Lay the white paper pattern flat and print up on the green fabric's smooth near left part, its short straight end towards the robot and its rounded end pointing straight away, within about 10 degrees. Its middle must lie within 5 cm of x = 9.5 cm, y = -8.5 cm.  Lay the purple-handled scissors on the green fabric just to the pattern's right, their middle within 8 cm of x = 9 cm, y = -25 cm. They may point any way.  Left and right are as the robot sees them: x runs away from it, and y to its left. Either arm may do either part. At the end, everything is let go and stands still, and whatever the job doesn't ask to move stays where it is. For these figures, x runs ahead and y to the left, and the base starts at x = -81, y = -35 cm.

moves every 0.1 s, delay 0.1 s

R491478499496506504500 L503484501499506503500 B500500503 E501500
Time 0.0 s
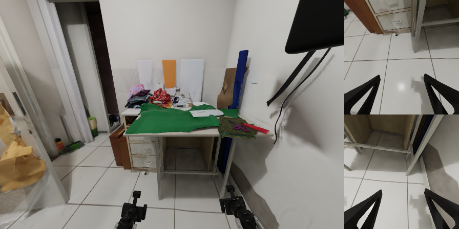C520 R585684366508558581599486501089e575657214 L440692360494563578599513498089e448657209 E500520

R481457499492512508500 L505470503499513506500
R470439503492515511500 L503459505499516509500
R463437504493514511500 L495456507500515511500
R475457504495508508500e588481527 L495469505500509508500
R489458497491508505500e607483532 L499468505500510507500
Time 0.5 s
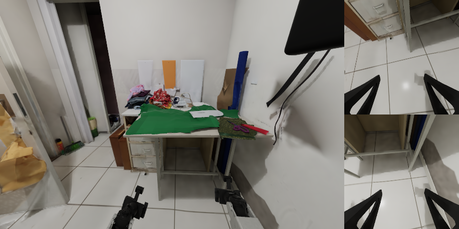C520 R575669366512565575599499485089e564657221 L444681361504565576595520478089e434655211 E500520

R500454492487512503500e589474537 L504468503499513507500
R489451491488509504500e565467533 L506460503499517509500
R480446494490505504500e545462529 L497452507500515511500
R484451495492502502500e530463522 L497448509500515510500
R492459497495500500500e519465513 L501449508500516509500
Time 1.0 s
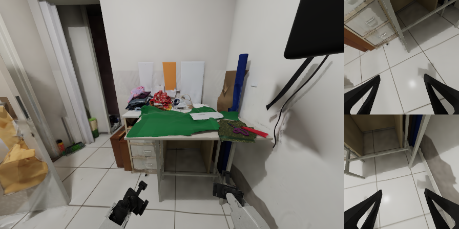C520 R572662364516574565597502474089e584655228 L448672362515569571583529453089e414648218 E500520

R498463501 L501451506499516510500
R498467502 L499451506499516510500
R494470500 L500450507500516509500
R493470499 L499449508501515509500e472448523
R494470500500498500500 L500451507500515510500e475449524
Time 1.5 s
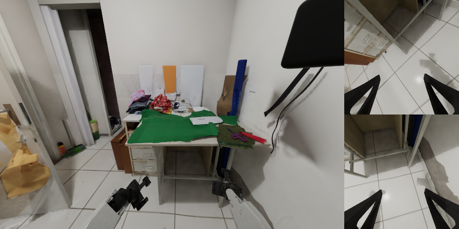C520 R572660365517574565597501474089e588654231 L451665363525573563565536433089e399638227 E500520

R494470500 L502452507499515509500
R494471500e499471501 L503452508500516509500
R495470500e496468500 L499450509501515509500
R495469500 L498451508500515509500
R494469500 L499451507499515509500
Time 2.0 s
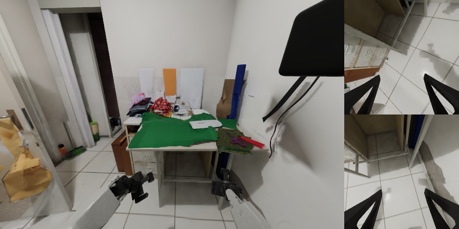C520 R571659365516574566597501476089e588654231 L456655364532579553537541416089e389626240 E500520

R494469500499499500500 L500451507499516509500
R493470500 L500450508500516509500
R494470500500498499500 L499450509500515509500
R494470500 L500451508500515509500
R495472500e499469501 L501452509500515509500e500456521
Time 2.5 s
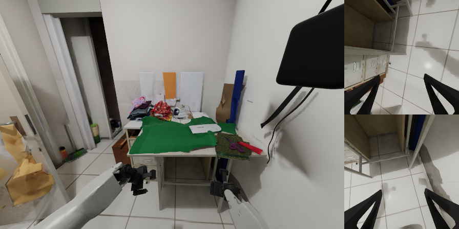C520 R569659364515574566597501477089e588654231 L459647365534584541509541409089e385616250 E500520

R495469501e496466501 L501454507500515509500
R495468501e497465501 L502454507499515508500
R494468500 L503453507499515508500
R493468500499499500500 L503455509499515508500
R493468500 L504457508500516508500
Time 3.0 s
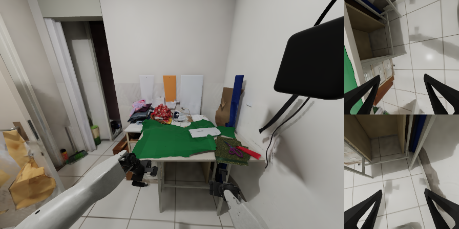C520 R568659364515574566597501478089e588654231 L461639367532590529476537410089e386610261 E500520

R494469501 L503463508499515508500
R495469501500499500500 L503466508499515508500
R493469501 L504467512499515507500
R494469501 L505467515499514507500
R494468501500498500500 L505473519499514508500
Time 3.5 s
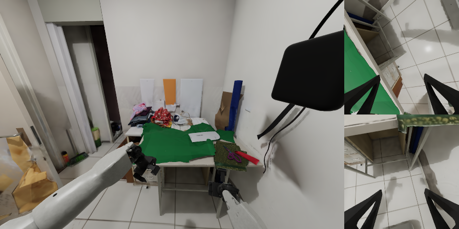C520 R567660364514574566598501478089e588654231 L464638371527594518450530419089e391606271 E500520

R494468501 L506479522499515508500
R494468501 L507485523498516508500
R495468501 L507488524498515508500
R495468501 L505489520499513507500e518460522
R495469501500499500500 L504489516499511505500e513460517
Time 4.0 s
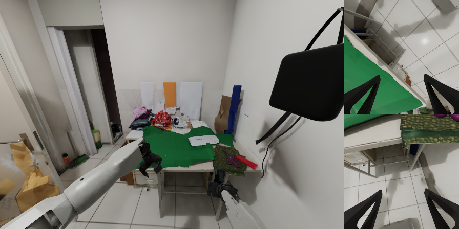C520 R565660364513574566598501480089e588654231 L468644380519598510429521433089e400605281 E500520

R494469501 L500488515499509505491
R494469501500498500500 L498488517500508505491
R495478501 L499492510500505503495
R495480501 L503495506499506502496
R496481501 L501497506499506503500e506481509
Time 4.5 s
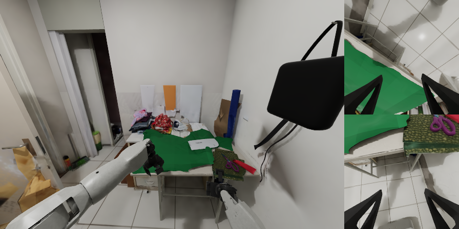C520 R564660364512574566598501481089e588654231 L469651386514599506419515444079e407602288 E500520

R495482501e497482501 L499499507499506504500e507475509
R496485500 L499494506500503502500
R495486501500499500481 L498490507501503502495
R494489501500499500481 L497494507500503502495
R494489501500499500490 L497498505500503502500
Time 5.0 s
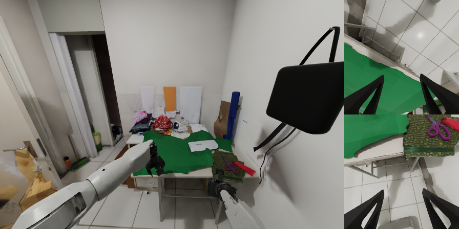C520 R563660365512574566598501481069e588654232 L470655388511599504414512450070e410600291 E500520

R495488501 L498500504500503502500
R495486502 L498499503499504503500
R495488502 L498499504499503503500e504483505
R496492501 L498499503e502485504
R495492501 L497495502
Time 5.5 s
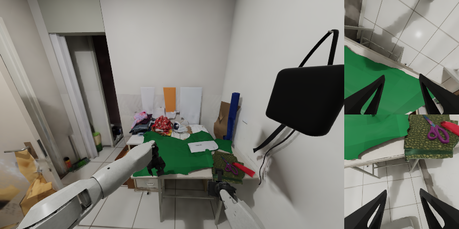C520 R562659365512574566598501481069e588654232 L471660389508600503412508453070e412600293 E500520

R496495501 L496494502
R497497501 L495497502
R497497500 L496498501
R497497500 L497497501
R497497500 L498497501
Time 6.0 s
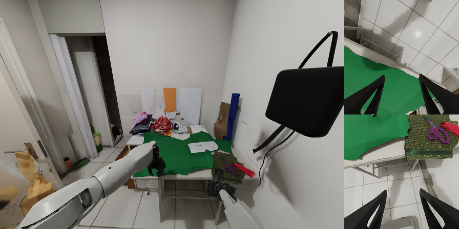C520 R562660365512574566598501482069e587654232 L471660389508600503412508454070e413600293 E500520

R498497500 L498497501
R499497501 L498498501
R500498501 L498498501
R500498500 L499498500
L500498500
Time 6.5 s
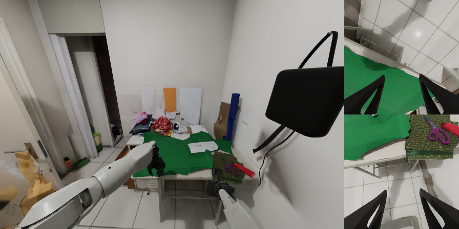C520 R561659365512574566598501482069e587654233 L470660390508600503412508454070e413599293 E500520

hold
hold
L501498500
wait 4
B505501497
R500498500 B510501494
R500498500 B515502491
B518503491
B519504490
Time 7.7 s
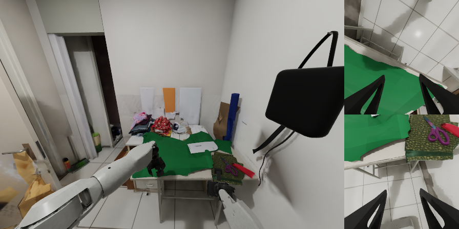C520 R561659365511574566598501482069e587654232 L470660390508600503412508454070e413599293 E500520

R500498500 B519504489
R500498500 B519505489
B520505489
B520505490
B520504490
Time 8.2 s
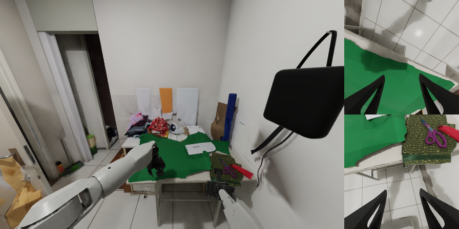C520 R561659365511574566598501482069e587654232 L470660390508600503412508454070e413599293 E500520

B520504490
B520504490
B520504490
B519505490
B519505489
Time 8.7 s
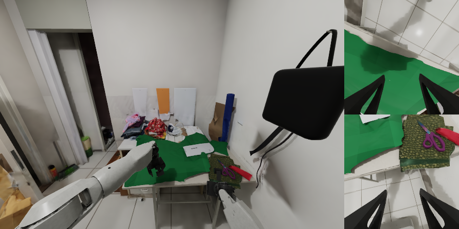C520 R561659365511574566598501482069e587654232 L470660390508600503412508454070e413599293 E500520

B519505489
B519504490
B520504490
R500498500 B520504490
B520504490
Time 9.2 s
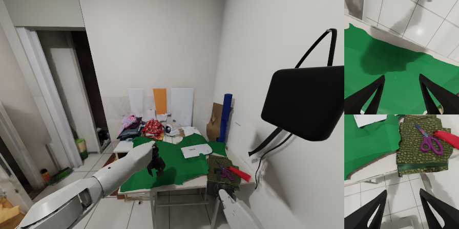C520 R561659365511574566598501482069e587654232 L470660390508600503412508454070e413599293 E500520

B520504489
B520504489
B519505490
B519505490
B519505490
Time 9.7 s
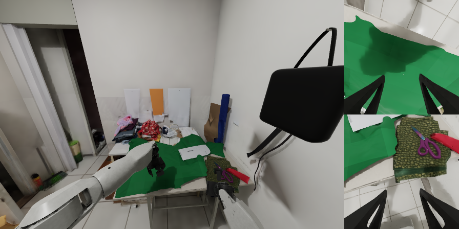C520 R561659365511574566598501482069e587654232 L470660390508600503412508454070e413599293 E500520

B519504490
B520504490
B520504490
B520505489
B520505489
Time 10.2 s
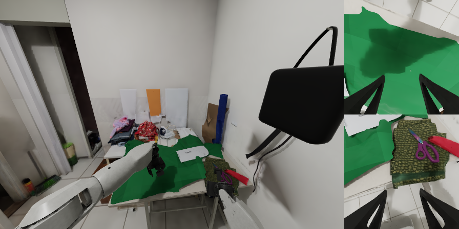C520 R561659365511574566598501482069e587654232 L470660390508600503412508454070e413599293 E500520

B519505489
B519504490
B519504490
B519504490
B520504490
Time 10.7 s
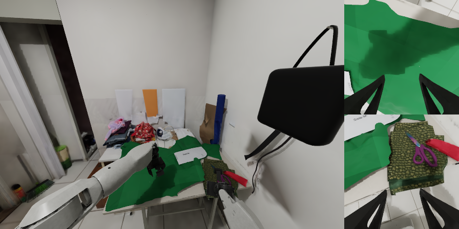C520 R561659365511574566598501482069e587654232 L470660390508600503412508454070e413599293 E500520

B520504490
R501498500 B520505490
B520505489
B519505489
B519504490
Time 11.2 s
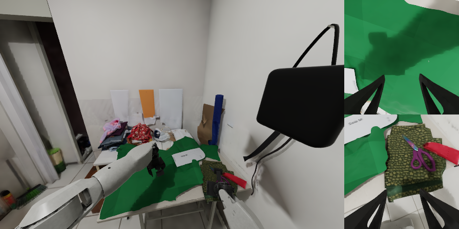C520 R561659365511574566598501482069e587654232 L470660390508600503412508454070e413599293 E500520

B519504490
B519504490
B520504490
B520504490
B520504489
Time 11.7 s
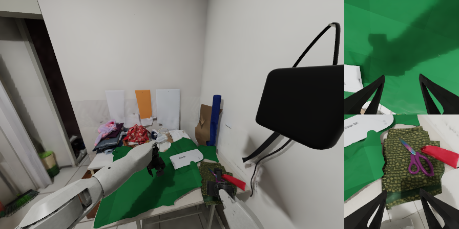C520 R561659365511574566598501482069e587654232 L470660390508600503412508454070e413599293 E500520

B520504489
B520504489
B520503490
B520503490
B519503490
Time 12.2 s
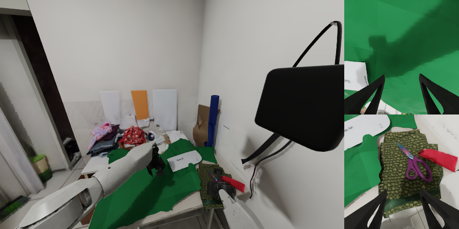C520 R561659365511574566598501482069e587654232 L470660390508600503412508454070e413599293 E500520

B519503490
B519503490
B520503489
B520503489
B520503489
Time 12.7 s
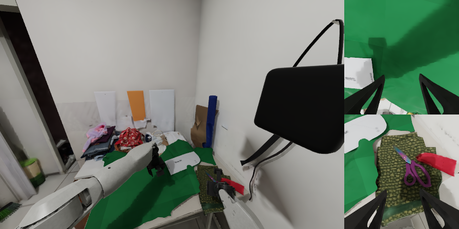C520 R561659365511574566598501482069e587654232 L470660390508600503412508454070e413599293 E500520

B520503490
B520503490
B520503490
B520503490
B520503490
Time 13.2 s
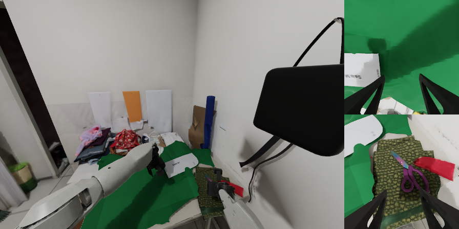C520 R561659365511574566598501482069e587654232 L470660390508600503412508454070e413599293 E500520

B520503489
B520503489
B520503489
B520503490
B520503490
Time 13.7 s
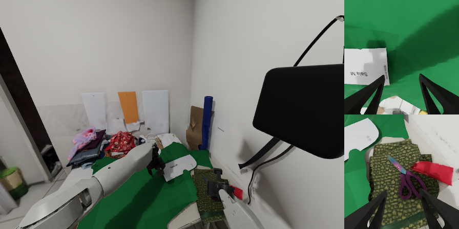C520 R561659365511574566598501482069e587654232 L470660390508600503412508454070e413599293 E500520

B520503490
B520503490
B519503490
B515502492
B510501496
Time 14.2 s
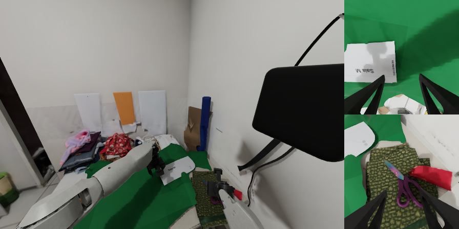C520 R561659365511574566598501482069e587654232 L470660390508600503412508454070e413599293 E500520

B505500498
hold
hold
hold
R502502497500497500500 L504510503500500500494
R504505494500494500500 L508521505500500500494
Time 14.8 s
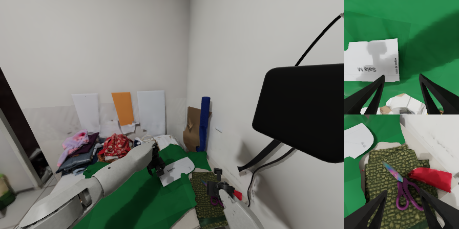C520 R561659365510574567599502483069e589654232 L470660391508600503412509453068e414600294 E500520

R508508492499493499500 L510527504500501500493
R510510490499494498500 L513527501
R508508491500494499496 L508525497
R506508490500494499500e539486494 L503521496
R508508491500494499500e543483496 L501516497
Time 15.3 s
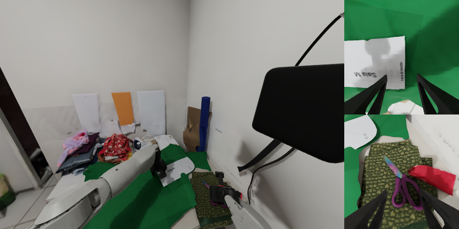C520 R563663362503574567600501494067e600651229 L474669393509599504412510454060e419602295 E500520

R510507491500493499500 L499515498
R511502496500497499500 L499511497499500501460
R506499499 L501508495499500501460
R498498499e504496501 L502505496499501501460
R497499499e504496501 L501504497499501501474
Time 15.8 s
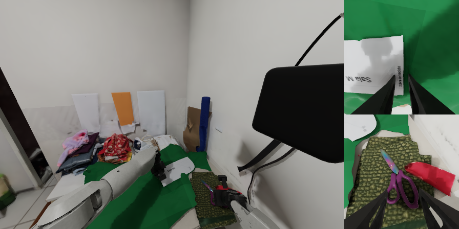C520 R566666359500575567600500500065e612647228 L473673394509600504412510454017e420603295 E500520

L501503497499501501492
R502497502 L501503497499501501493
R501497501 L500502498499500500493
R500498500 L493492495
L488485493
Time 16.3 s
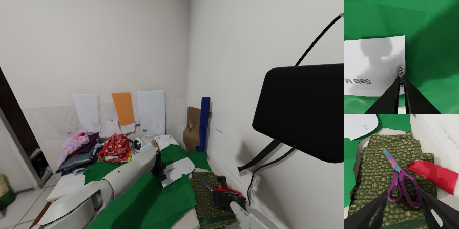C520 R565667359499575566600501501065e612646228 L474673393508600503412509454008e420603294 E500520

L486482493
R500498500e517489506 L486487498
Re520487508 L489488500
R504497501 L493487499
R505495502 L495486498
